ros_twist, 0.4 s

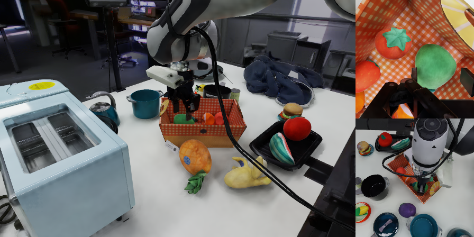R 688 -50 67, 0 -1 -100, 99 -12 0, 64. Camera 242 447 454, 59 -62 -52, -73 -69 0

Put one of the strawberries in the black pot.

twist: {linear: {x: -0.020, y: 0.011, z: 0.215}, angular: {x: 0.16, y: -0.09, z: 0.52}}
gripper: {position: 0.064}
